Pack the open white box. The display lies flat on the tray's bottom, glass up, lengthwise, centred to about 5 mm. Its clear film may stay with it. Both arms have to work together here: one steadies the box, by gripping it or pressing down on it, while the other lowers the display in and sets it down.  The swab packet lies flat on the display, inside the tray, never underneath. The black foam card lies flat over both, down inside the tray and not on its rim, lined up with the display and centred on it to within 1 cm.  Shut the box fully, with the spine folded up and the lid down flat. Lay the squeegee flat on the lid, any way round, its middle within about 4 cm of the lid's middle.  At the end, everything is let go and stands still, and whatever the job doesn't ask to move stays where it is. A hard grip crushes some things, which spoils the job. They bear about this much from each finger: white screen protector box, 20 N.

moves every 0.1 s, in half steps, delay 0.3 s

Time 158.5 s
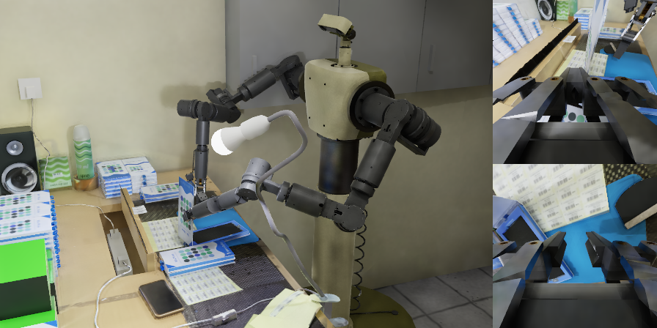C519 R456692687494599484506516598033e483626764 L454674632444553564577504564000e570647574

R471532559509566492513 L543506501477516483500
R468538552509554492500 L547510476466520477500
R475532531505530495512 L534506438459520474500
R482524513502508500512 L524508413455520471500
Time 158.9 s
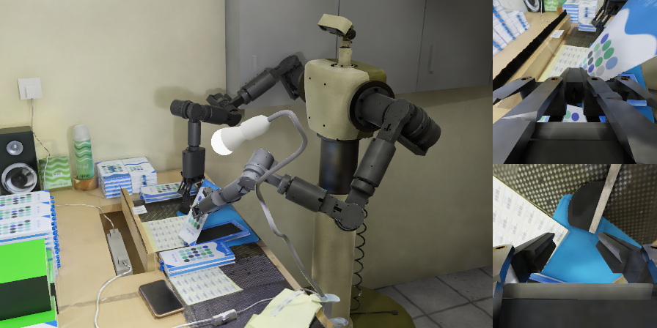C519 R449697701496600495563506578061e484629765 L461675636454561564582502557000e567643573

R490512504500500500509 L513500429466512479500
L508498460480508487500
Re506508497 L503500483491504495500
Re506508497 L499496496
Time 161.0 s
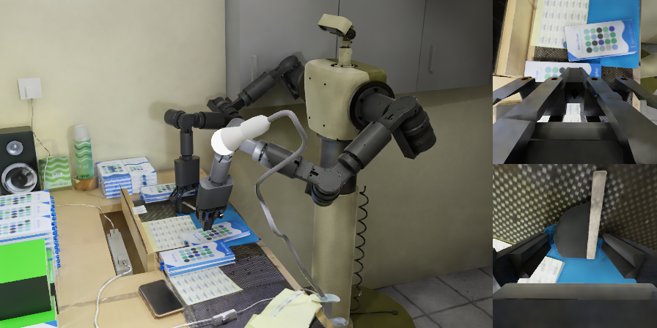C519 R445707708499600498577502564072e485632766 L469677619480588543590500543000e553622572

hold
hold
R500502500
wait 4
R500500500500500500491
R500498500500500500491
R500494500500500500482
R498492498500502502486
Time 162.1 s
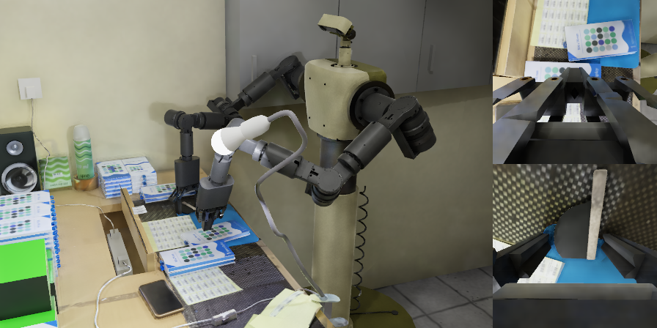C519 R445707708499600498577502564072e485632766 L469677619480588543590500543000e553622572

R502500502500500500492
R505502503500500500495
R503500504500500500495
R500500500500500500495
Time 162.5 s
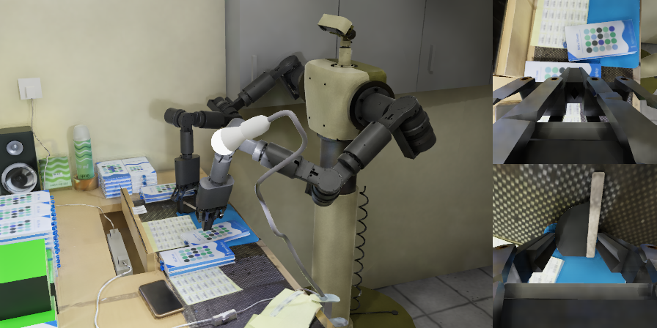C519 R445705708499600498577502564058e485632766 L469677619480588543590500543000e553622572

R500500500500500500505
hold
R502488500
R506476499
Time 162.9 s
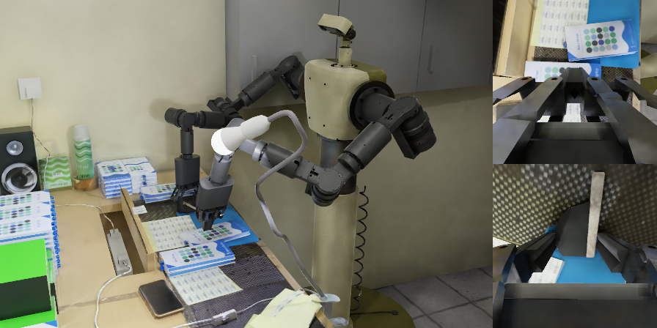C519 R444705708498600498577503564058e485632767 L469677619480588543590500543000e553622572

R519458481500482502500
R530446463501466504500
R546462436501436508500
R555484418502412512500
R562492409500406512500
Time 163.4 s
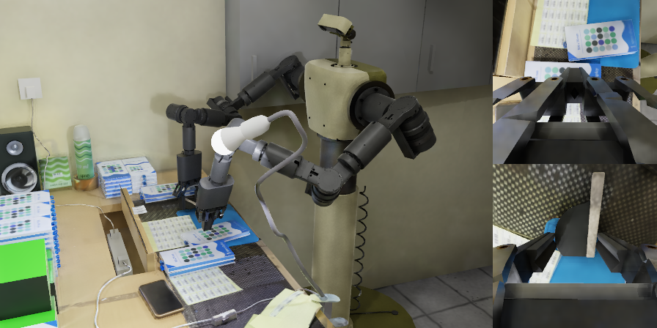C519 R447700706498600499571502571058e485631765 L469677619480588543590500543000e553622572

R562490409500406510500
R562490409500406510500
R562490411500406512500e535486452
R562496411500410512500e538484449
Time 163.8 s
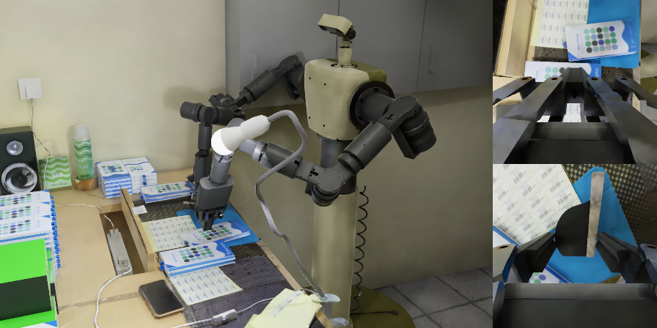C519 R459696689492600496513505599058e488627757 L469677619480588543590500543000e553622572

R560502409502416510500
R545518428501450506500
R529530443498484502500
R515528469
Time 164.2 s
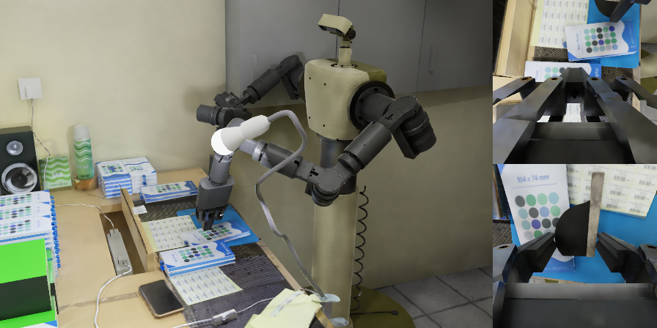C519 R472695670488599490445502583058e495624747 L469677619480588543590500543000e553622572

R506520489
R501510496
hold
hold
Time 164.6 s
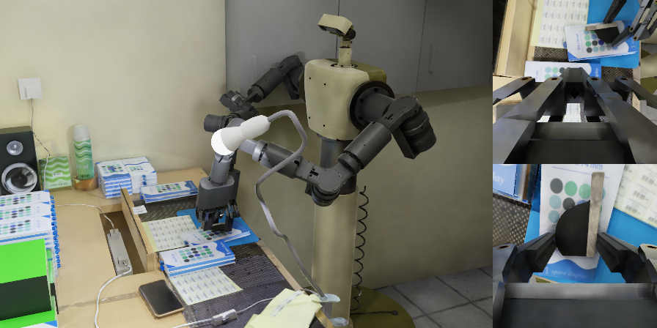C519 R478700661488599488433501574058e501620740 L469677619480588543590500543000e553622572

hold
R500500500500500500517
R500500500500500500517
R500500500500500500514
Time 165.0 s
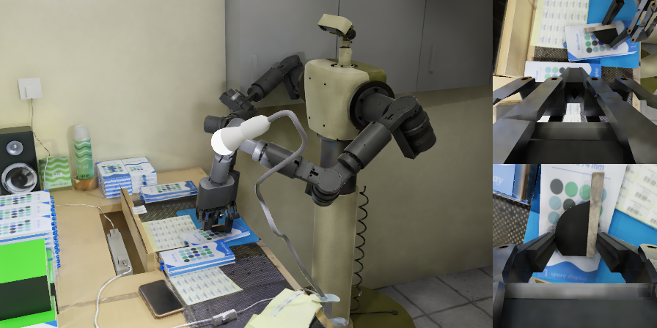C519 R477700660488598488432501574058e501620740 L469677619480588543590500543000e553622572

hold
hold
hold
hold
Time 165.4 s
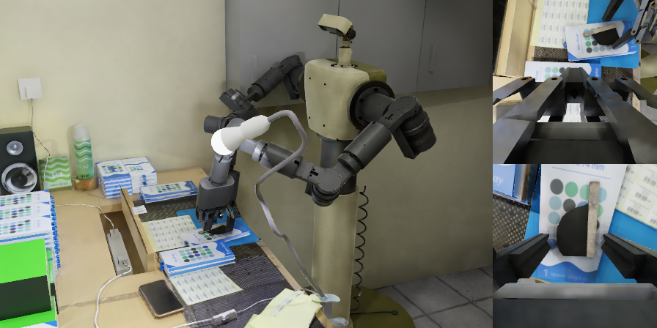C519 R477700660488598488432501574073e501619740 L469677619480588543590500543000e553622572

hold
R500498500
R500486500
R500476500
R496452511e479480509
R489432522e468478517
R479434544
R473444559
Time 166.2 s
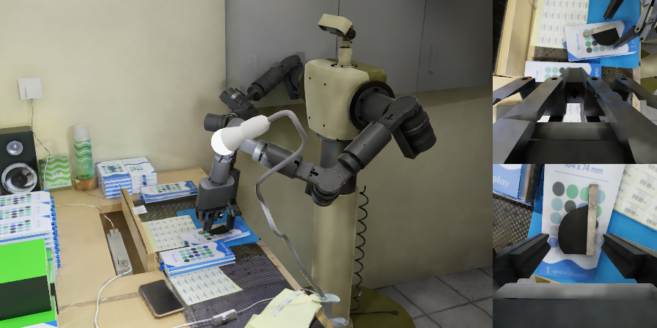C519 R478697660488598487432501574073e499618741 L469677619480588543590500543000e553622572

R479464546
R486478529
R494488513
R498496502
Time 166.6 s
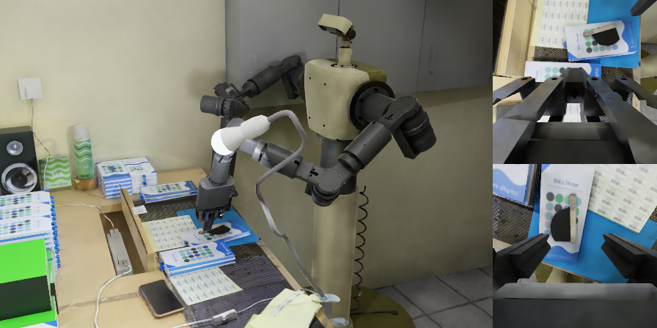C519 R474684669488598488432501574073e492617747 L469677619480588543590500543000e553622572

hold
hold
hold
hold
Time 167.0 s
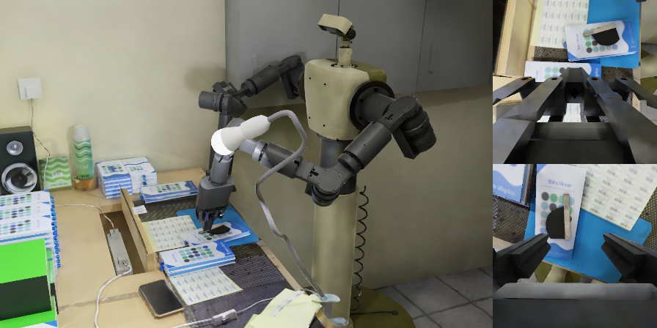C519 R473682672488598487432501574073e490617750 L469677619480588543590500543000e553622572

hold
hold
hold
hold
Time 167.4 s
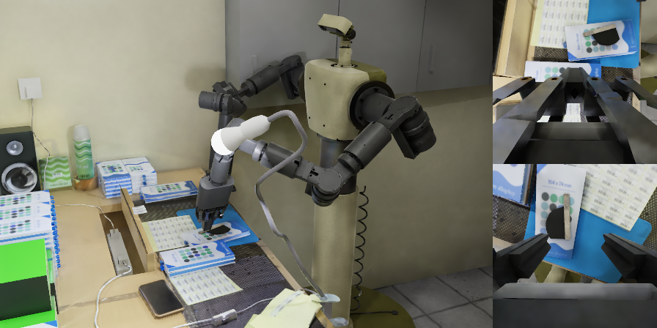C519 R473682672488598487432501574073e490617750 L469677619480588543590500543000e553622572

hold
hold
hold
hold
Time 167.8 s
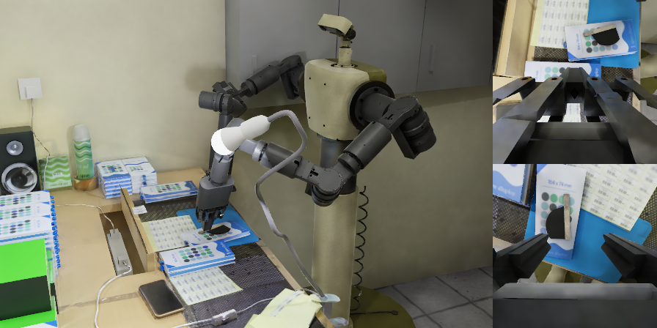C519 R473682672488598487432501574073e490617750 L469677619480588543590500543000e553622572

hold
hold
hold
hold
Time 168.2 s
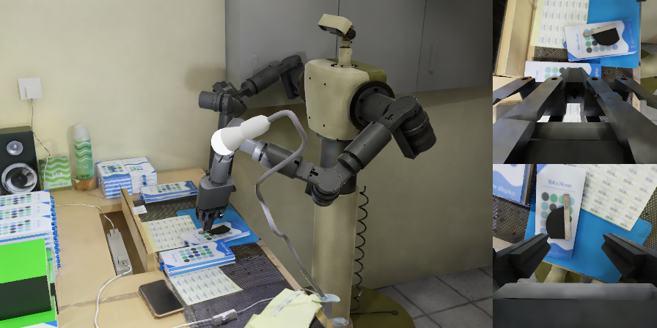C519 R473682672488598487432501574073e490617750 L469677619480588543590500543000e553622572

done
